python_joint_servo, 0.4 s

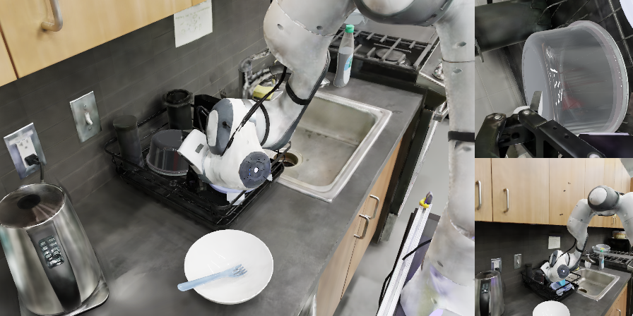R joints -7 23 7 -129 -142 140 81, 646 -50 96, 80 -37 -47, -33 39 -86, 89. Camera 107 600 726, 40 -69 -60, -87 -50 0
arm.servo_j([-0.118, 0.409, 0.130, -2.251, -2.486, 2.450, 1.420])
arm.gripper.move(0.089)

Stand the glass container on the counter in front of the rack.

arm.servo_j([-0.118, 0.401, 0.132, -2.263, -2.487, 2.441, 1.424])
arm.gripper.move(0.044)
